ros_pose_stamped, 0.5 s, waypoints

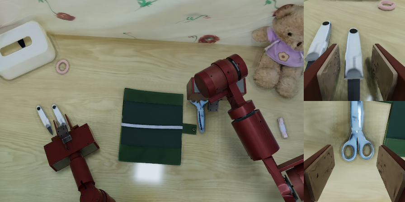R 506 -99 84, -5 8 -100, -13 99 8, 42. L 395 329 22, 72 51 -47, 58 -82 0, 30. Camera 281 37 1106, 19 2 -98, 11 -99 0
right_pose: {position: {x: 0.5058, y: -0.0990, z: 0.0839}, orientation: {x: 0.064, y: -0.997, z: -0.040, w: 0.023}}
right_gripper: {position: 0.0419}
left_pose: {position: {x: 0.3950, y: 0.3290, z: 0.0221}, orientation: {x: -0.818, y: -0.260, z: -0.489, w: 0.154}}
left_gripper: {position: 0.0298}

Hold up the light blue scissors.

right_pose: {position: {x: 0.4762, y: -0.0979, z: 0.0762}, orientation: {x: 0.068, y: -0.997, z: -0.036, w: 0.025}}
right_gripper: {position: 0.0417}
left_pose: {position: {x: 0.3944, y: 0.3298, z: 0.0216}, orientation: {x: -0.818, y: -0.262, z: -0.488, w: 0.154}}
left_gripper: {position: 0.0280}
